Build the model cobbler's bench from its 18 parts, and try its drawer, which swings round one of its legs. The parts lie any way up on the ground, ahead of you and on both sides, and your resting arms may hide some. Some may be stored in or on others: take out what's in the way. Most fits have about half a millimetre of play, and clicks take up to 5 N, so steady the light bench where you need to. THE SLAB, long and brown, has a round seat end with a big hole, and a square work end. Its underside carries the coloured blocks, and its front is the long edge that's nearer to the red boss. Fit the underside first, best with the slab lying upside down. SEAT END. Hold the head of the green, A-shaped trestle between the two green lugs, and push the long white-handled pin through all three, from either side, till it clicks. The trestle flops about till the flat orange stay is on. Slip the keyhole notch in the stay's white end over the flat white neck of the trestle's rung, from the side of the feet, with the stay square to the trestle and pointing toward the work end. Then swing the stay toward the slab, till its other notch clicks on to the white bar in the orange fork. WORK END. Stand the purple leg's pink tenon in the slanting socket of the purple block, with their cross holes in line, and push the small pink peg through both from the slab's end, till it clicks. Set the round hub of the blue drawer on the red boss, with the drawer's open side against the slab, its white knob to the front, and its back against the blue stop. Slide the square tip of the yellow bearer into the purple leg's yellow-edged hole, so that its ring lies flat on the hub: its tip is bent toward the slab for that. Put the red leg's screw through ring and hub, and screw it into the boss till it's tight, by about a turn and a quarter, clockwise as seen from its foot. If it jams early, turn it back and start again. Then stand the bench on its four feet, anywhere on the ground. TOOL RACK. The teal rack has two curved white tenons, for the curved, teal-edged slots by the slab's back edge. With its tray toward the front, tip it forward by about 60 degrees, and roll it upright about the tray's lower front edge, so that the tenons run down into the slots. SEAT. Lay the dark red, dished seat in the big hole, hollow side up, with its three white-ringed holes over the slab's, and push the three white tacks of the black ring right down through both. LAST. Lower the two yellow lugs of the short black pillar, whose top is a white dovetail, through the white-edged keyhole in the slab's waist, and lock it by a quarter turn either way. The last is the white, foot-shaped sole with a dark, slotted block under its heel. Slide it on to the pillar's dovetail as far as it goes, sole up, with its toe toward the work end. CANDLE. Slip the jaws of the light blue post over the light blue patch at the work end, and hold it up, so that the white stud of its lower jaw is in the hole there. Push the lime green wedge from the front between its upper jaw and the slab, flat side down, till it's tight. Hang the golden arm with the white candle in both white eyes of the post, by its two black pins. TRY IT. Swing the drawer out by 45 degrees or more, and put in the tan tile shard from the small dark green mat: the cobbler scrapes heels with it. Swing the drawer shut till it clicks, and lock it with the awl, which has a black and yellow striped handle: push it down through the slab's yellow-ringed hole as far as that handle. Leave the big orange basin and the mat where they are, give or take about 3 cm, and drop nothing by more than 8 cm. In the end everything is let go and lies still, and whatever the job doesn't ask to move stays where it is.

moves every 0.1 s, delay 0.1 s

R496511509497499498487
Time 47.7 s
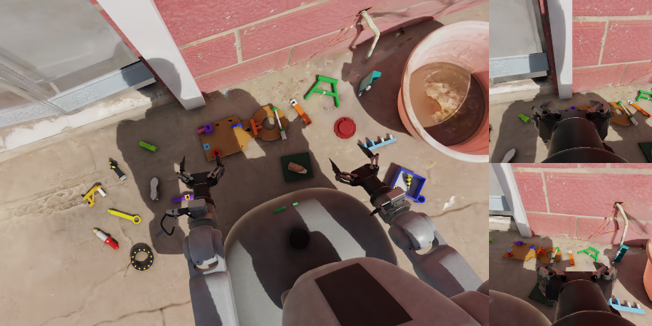C587 R579732271465559573589497545097e644656144 L467730271488556582599500514097e493678121

R492523518494498496487
R491523520494497497490
R492525518493497497485e506525536
R492528520493497496487e505525541
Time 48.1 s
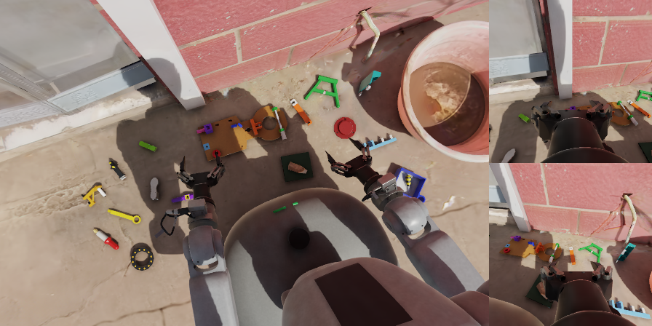C587 R576740277466566567588497547083e643663151 L467730271488556582599500514097e493678121

R492525520494496495491
R492527518493497496485
R492528520493497496487
R493526519494497496491
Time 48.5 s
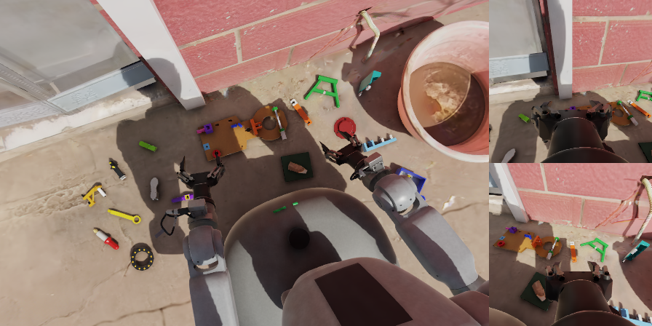C587 R572751287467574558585497552062e644673169 L467730271488556582599500514097e493678121

R493526518493497496485e501514543
R493527518492497496487e523502564
R495524519494497495490
R502518509497497495500
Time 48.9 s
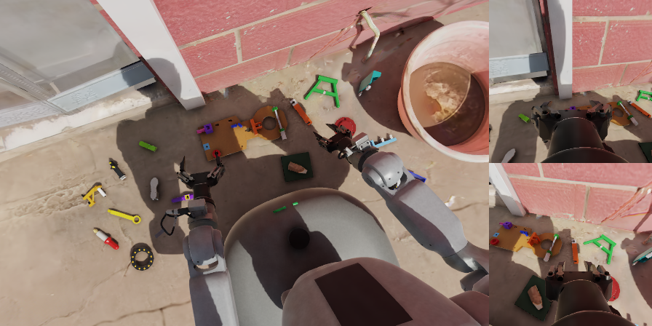C587 R569759294468580551584500554049e646677185 L467730271488556582599500514097e493678121

R500516504497497496487
R498515506496498497487e508495534
R499512511497498497491
R501512507498498497500
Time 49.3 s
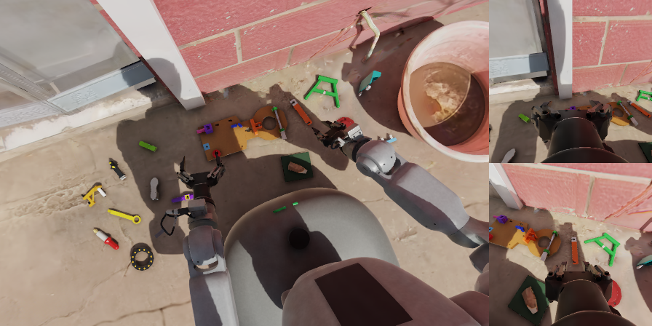C587 R567764298470583546583499556037e650676201 L467730271488556582599500514097e493678121

R500511504498499498500
R500509503e504495521
R501508504498499498500e505493522
R503508504498498497500
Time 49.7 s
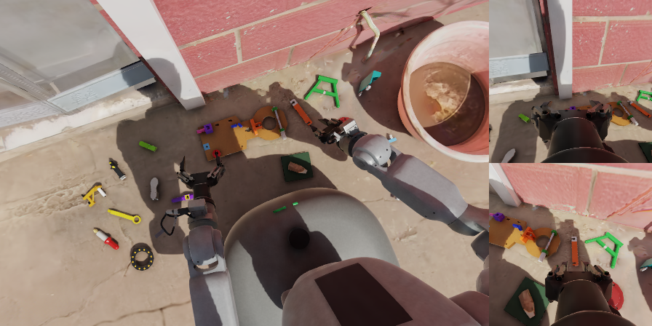C587 R566768300470585544582499557036e651674209 L467730271488556582599500514097e493678121

R501507505
R500506503e503494517
R500504501e505493515
R504502500
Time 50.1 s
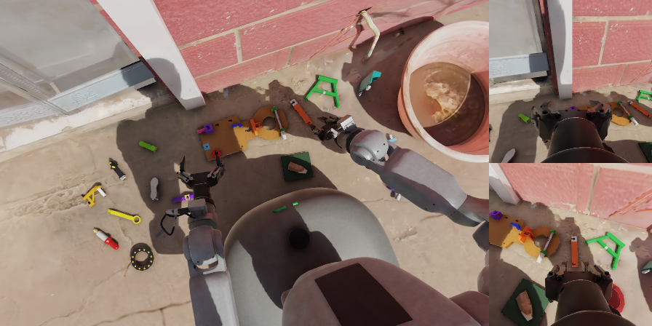C587 R566769301471586542581499558036e651673214 L467730271488556582599500514097e493678121

R503502499
hold
hold
R498514506
R494527512499500498500
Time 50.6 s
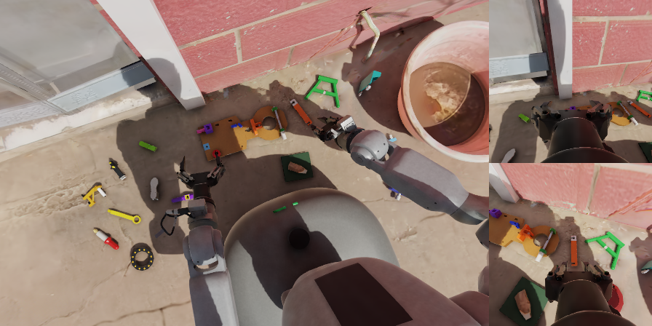C587 R566771302472586542581498558036e652672217 L467730271488556582599500514097e493678121

R494523508e488503518
R492520505e490501519
R495524508
R496524507
